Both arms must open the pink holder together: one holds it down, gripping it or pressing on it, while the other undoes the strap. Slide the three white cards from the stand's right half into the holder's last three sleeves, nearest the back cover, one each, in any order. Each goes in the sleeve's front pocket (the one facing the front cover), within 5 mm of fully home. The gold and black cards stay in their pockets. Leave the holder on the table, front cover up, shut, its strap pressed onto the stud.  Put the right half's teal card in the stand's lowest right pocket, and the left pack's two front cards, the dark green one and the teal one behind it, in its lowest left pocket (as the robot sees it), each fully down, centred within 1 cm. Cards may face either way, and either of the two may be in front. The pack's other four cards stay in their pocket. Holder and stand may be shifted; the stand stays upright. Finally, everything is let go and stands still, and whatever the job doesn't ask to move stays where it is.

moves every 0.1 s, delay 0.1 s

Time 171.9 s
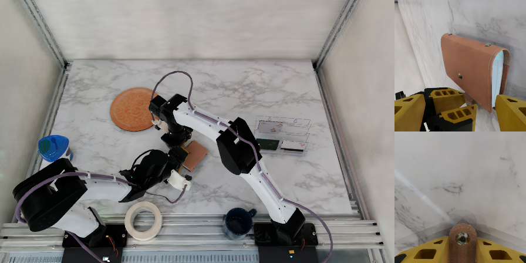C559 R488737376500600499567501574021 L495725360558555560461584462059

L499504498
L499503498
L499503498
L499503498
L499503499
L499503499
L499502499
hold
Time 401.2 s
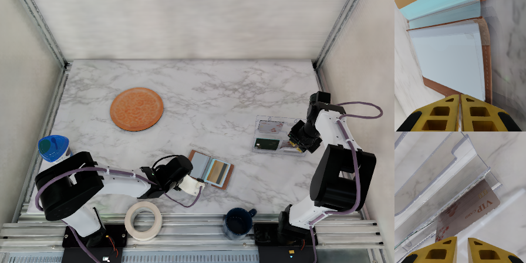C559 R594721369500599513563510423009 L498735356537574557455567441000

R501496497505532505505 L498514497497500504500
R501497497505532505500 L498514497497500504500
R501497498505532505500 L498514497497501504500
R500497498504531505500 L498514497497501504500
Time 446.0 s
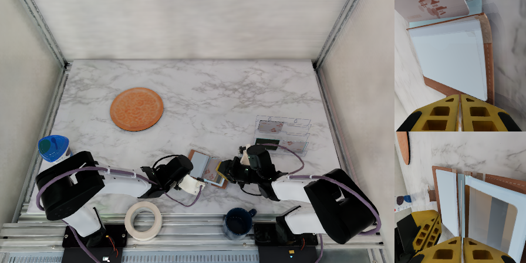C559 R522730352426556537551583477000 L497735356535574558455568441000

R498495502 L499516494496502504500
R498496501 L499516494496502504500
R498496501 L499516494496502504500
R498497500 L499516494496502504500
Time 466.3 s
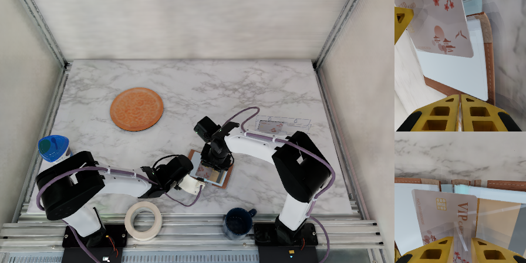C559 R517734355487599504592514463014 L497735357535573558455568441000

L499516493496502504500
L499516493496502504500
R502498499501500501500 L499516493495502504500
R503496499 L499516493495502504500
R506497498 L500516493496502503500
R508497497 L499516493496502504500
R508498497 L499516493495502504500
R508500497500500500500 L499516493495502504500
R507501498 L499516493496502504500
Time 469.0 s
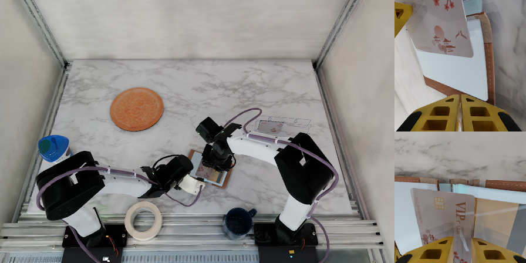C559 R518734355485599505592516464014 L497735357535573558455568441000

R503502498 L499516493495502503500
L499516493495502503500
R499502501 L499516493496502504500
R498502501 L499516493496502504500
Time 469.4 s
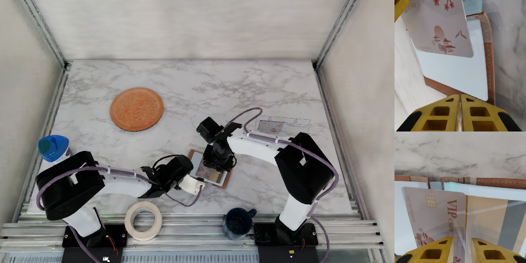C559 R519734354487599503592514463014 L497735357535573558455568441000

R498502502 L499516493495502504500
R497501502 L499516493495502504500
R497501502 L499516493495502504500
R497501502 L499516493495502504500
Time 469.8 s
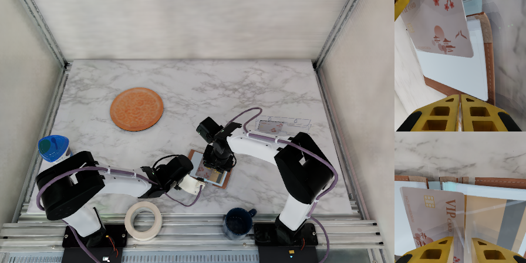C559 R519734354487599503592513463014 L497735357535573558455568441000

R497501502 L499516493496502504500
R497501502 L499516493496502504500
R496500502502500501500 L499516493496502504500
R495500503503500500500 L499516493495502504500
R493500504503500501500 L499516493495502503500
R492500505503501501500 L499516493495502504500
R491500506504501501500 L500516493496502504500
R489501506504500502500 L499516493496502504500
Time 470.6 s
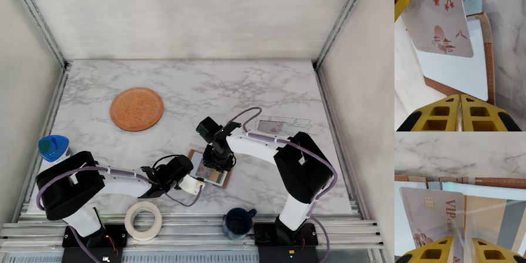C559 R519734354488599502592512463014 L497735357535573558455568441000

R487501507504500503500 L499516494496502504500
R486501508504501504500 L499516493495502504500
R484501508504501504500 L499516493495502504500
R482502509505501505500 L499516493495502503500
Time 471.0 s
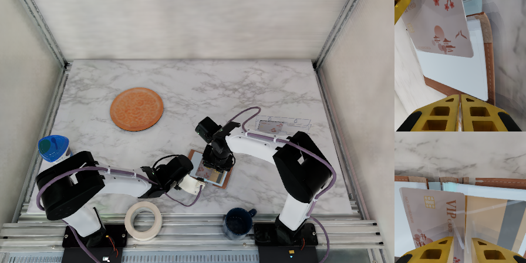C559 R519734354489599502592511463014 L497735357535573558455568441000

R483502508505501505500 L500516493496502503500
R484501508504501505500 L499516493495502504500
R485501507504501505500 L499516493495502504500
R485501507504501505500 L499516493496502504500
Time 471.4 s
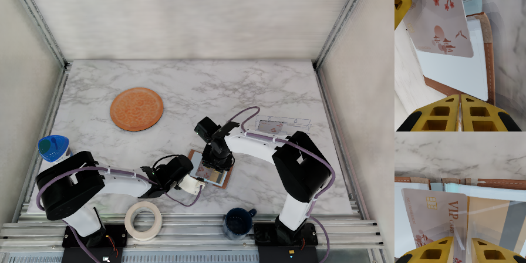C559 R519734354489599503592511463014 L497735357535573558455568441000

R484501507504501505500 L499516493496502504500
R485501507504501505500 L499516493495502504500
R485501507504501505500 L499516493495502504500
R484501507504501505500 L499516493496502504500
R488500505504501504500 L499516493496502504500
R492499504503501503500 L499516493495502504500
R494498503503501503500 L499516493495502504500
R496495502502501501500 L499516493496502504500
R499492501501501499500 L499516493496502504500
R499493501499501492493 L499516493495502504500
R498493502497500487493 L499516493495502504500
R493495503498500489491 L499516493495502504500
R493496501499501493500 L499516493496502504500
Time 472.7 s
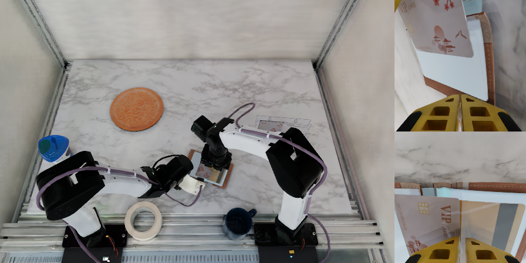C559 R520734354500600499593500464002 L497735357535573558455568441000

R495496499501502497500 L499516493496502504500
R495496499 L499516493495502504500
R494496499 L499516493495502504500
R494496499 L499516493495502504500
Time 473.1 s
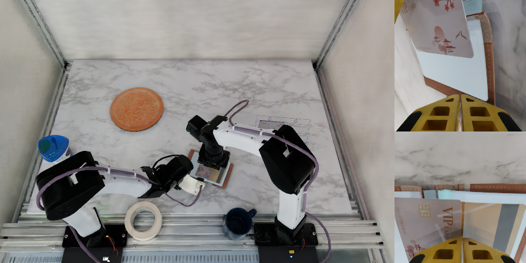C559 R520735355505600497593494464000 L497735357535573558455568441000

R493496499 L499516493496502504500
R493496500 L499516493496502504500
R493496500 L499516493495502504500
R493496501501501503500 L499516493495502504500
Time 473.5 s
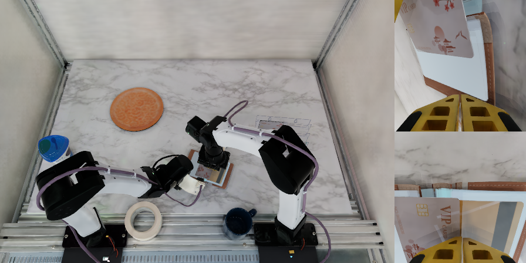C559 R520735354507600498593493463000 L497735357535573558455568441000

R494496502501500503500 L499516493496502504500
R495496503501500503500 L499516493496502504500
R495497502501500503500 L499516493495502504500
R496497502 L499516493495502504500
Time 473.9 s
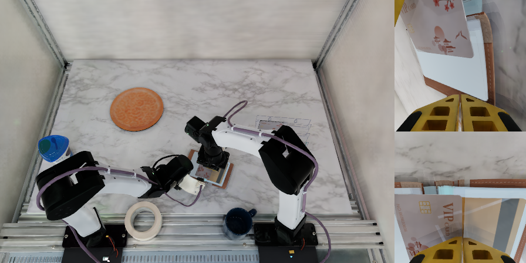C559 R520734354506600498593493463000 L497735357535573558455568441000

R496498501 L499516493496502504500
R496498501 L499516493496502504500
R497498502 L499516493495502503500
R497498502 L499516493495502503500
R497498502 L499516493496502504500
R498498502 L499516493496502504500
R499498502 L499516493495502504500
R499498501 L499516493495502504500
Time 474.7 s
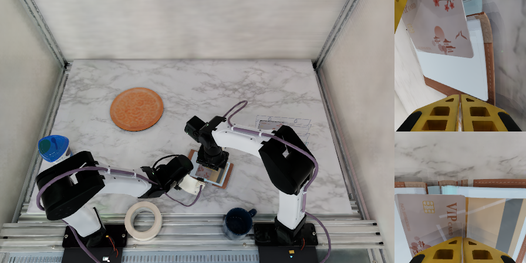C559 R519734354505600498593494463000 L497735357535573558455568441000

R500498501 L499516493495502504500
R500498501 L499516493496502504500
L499516493496502504500
L499516493495502504500
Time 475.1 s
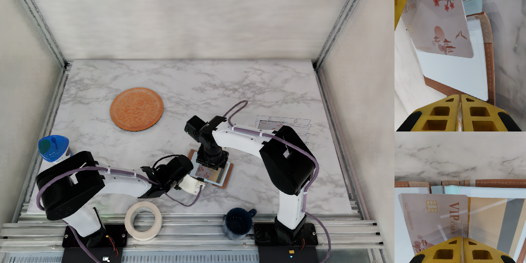C559 R519734355504600499593495463000 L497735357535573558455568441000

L499516493495502504500
L499516493495502504500
R500501500 L499516493495502504500
R499504501499500499500 L499516493496502504500
R498506501 L499516493496502504500
R497508501 L499516493495502504500
R496511501 L499516493495502503500
R496513501 L499516493495502504500
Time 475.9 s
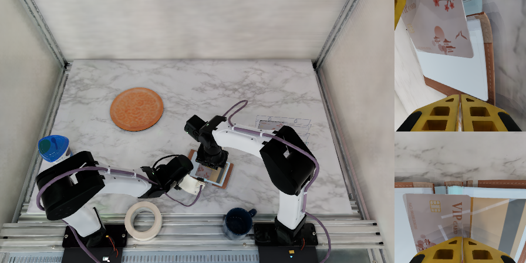C559 R518733355504600500593496463000 L497735357535573558455568441000

R495514501 L499516493496502504500
R495516500 L499516493495502504500
R495518500 L499516493495502504500
R494518499498500498500 L499516493495502504500
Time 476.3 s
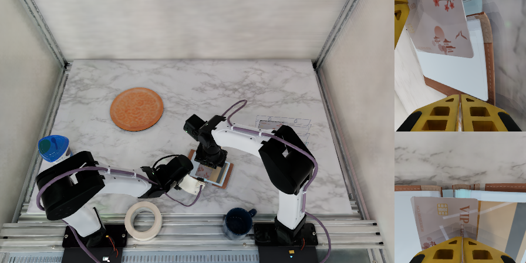C559 R517734356503600500593498463000 L497735357535573558455568441000

R494518499 L499516493496502504500
R494518498 L499516493496502504500
R494519498 L499516493495502504500
R493520499 L499516493495502503500
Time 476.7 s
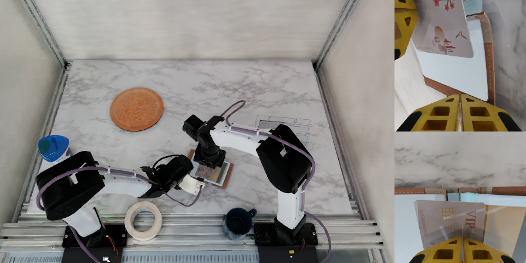C559 R516735357503600501593498463000 L497735357535573558455568441000

R494520498 L499516493495502504500
R495519498 L499516493496502504500
R497519497498500498500 L499516493496502504500
R497518497498500498500 L499516493495502504500
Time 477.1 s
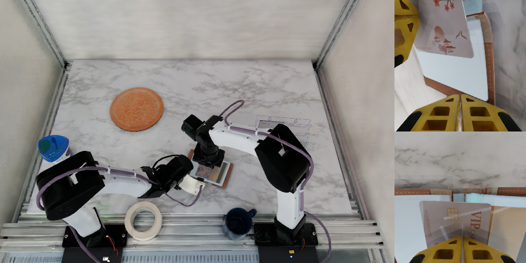C559 R515735357502600501593498463000 L497735357535573558455568441000

R500500500500500500500 L499516493495502504500
R500500500 L499516493496502503500
L499516493495502504500
L499516493495502504500
L499516493495502504500
L499516493495502504500
L499516493496502503500
L499516493495502504500
L499516493495502504500
L499516493495502504500
L499516493495502504500
L500516493496502503500
L499516493496502503500
L499516493495502504500
L499516493495502504500
L499516493495502504500
L499516493495502504500
R502499497 L500516493496502503500
R504496495499500499500 L499516493496502504500
R507496493498500496500 L499516493495502504500
R509496492497500495500 L499516493495502504500
R512496490496500493500 L499516493496502504500
R512499490495500493500 L499516493495502503500
R513502489495500493500 L499516493495502504500
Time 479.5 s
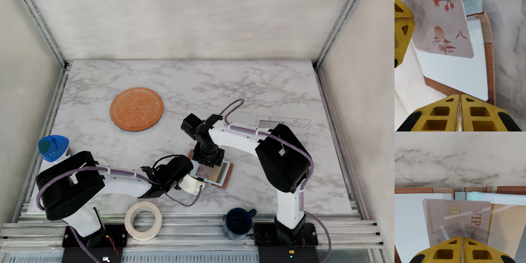C559 R515734357503600500593498463000 L497735357535573558455568441000

R512505491496500493500 L499516493496502504500
R511507491496500494500 L499516493495502504500
R510507492497500494500 L499516493495502503500
R510507492497500494500 L499516493496502503500
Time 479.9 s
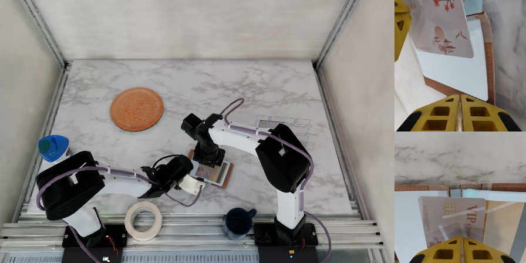C559 R516734357504600499593496463000 L497735357535573558455568441000

R510507492497500494500 L499516493496502504500
R510507492497500494500 L499516493495502504500
R510507492497500494500 L499516493495502504500
R509507493497500494500 L499516493495502504500
R508505494498500495500 L499516493496502504500
R507503497499501497500 L499516493496502503500
R506502498 L499516493496502503500
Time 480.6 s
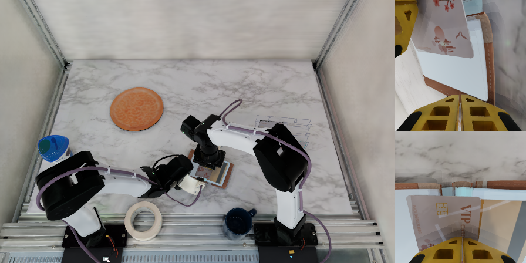C559 R517735355507600497593493464000 L497735357535573558455568441000

R506502498 L499516493495502504500
R505502498 L499516493495502504500
R505502498 L499516493495502503500
R505502498 L499516493495502504500
R505502498 L499516493496502504500
R505502498 L499516493495502504500
R503502499 L499516493495502503500
R501502499 L499516493495502504500
R499502500 L499516493496502504500
R497502501 L499516493496502504500
R495502501 L499516493495502504500
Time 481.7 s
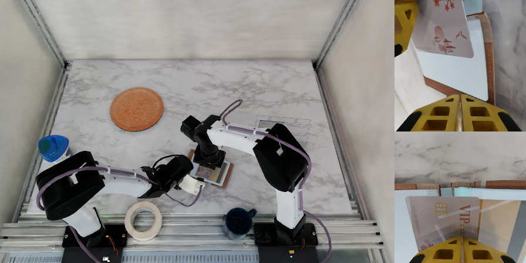C559 R517735355507600498593492463000 L497735357535573558455568441000

R493502502 L499516493495502504500
R492502503 L499516493495502504500
R490503504 L499516493496502503500
R488503504 L499516493495502504500
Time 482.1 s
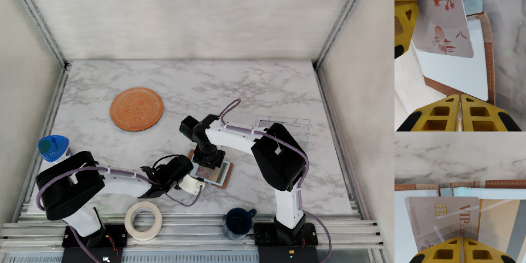C559 R517735355509599497592490463000 L497735357535573558455568441000

R486503505 L499516493495502504500
R484503506 L499516493496502503500
R482503506 L499516493495502504500
R482503506501499504500 L499516493495502504500
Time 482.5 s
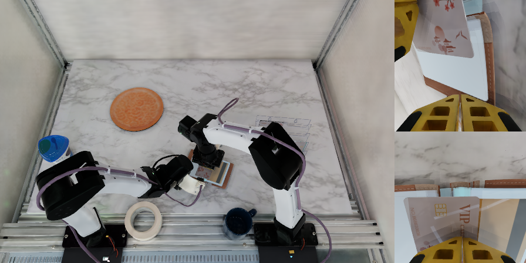C559 R517735355512599496592487462000 L497735357535573558455568441000

R482503506501499504500 L499516493495502504500
R482503506501499505500 L499516493495502503500
R482503506501499505500 L499516493495502504500
R483504506502499506500 L499516493496502504500
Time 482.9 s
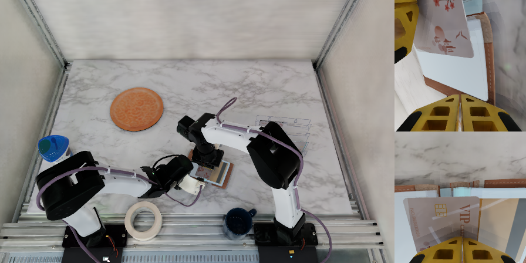C559 R517735355514599495592485463000 L497735357535573558455568441000

R482503506502499506500 L499516493496502504500
R482503506502499506500 L499516493495502504500
R482503506502499506500 L499516493495502503500
R488502504502499508500 L499516493495502504500
R494501502503499510500 L499516493496502504500
R496500501504499513500 L499516493495502504500
R499499500505499516500 L499516493495502503500
R498499500505499519500 L499516493495502504500
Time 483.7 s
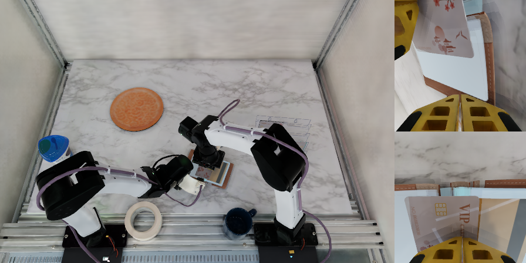C559 R517735355509600499592491462000 L497735357535573558455568441000

R497498500505498522500 L499516493496502504500
R497498500505498524500 L499516493496502504500
R496498500506497524500 L499516493495502504500
R496498500506496523500 L499516493495502503500
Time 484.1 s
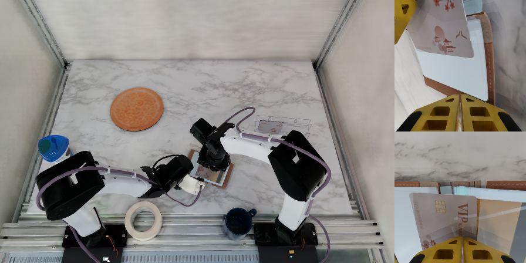C559 R517735355489599507591513461000 L497735357535573558455568441000

R496498500506496522500 L499516493495502504500
R495498500506496521500 L499516493496502504500
R495498500506496521500 L499516493496502503500
R496499500506496520500 L499516493495502503500
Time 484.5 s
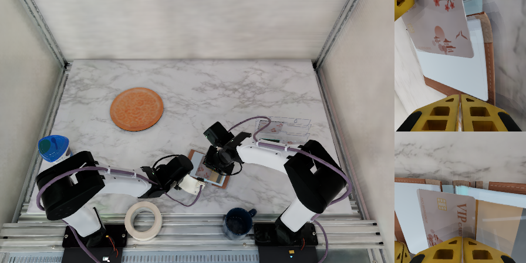C559 R517734355470594515586533462000 L497735357535573558455568441000

R496499501507496520500 L499516493495502504500
R495500500505495515500 L500516493496502504500
R495500500503495510500 L499516493496502504500
R495501500502495505500 L499516493495502503500
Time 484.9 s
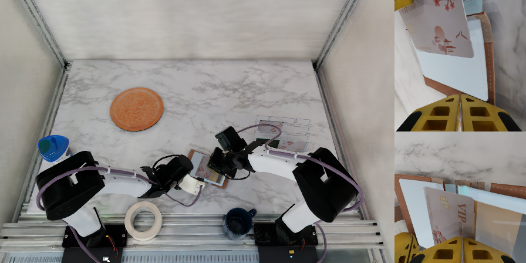C559 R517734355456587519580548464000 L497735357535573558455568441000

R496503500502496503500 L499516493495502503500
R495503500501496503500 L499516493495502504500
R494503501501496503500 L499516493495502504500
R494504501501496502500 L499516493496502504500
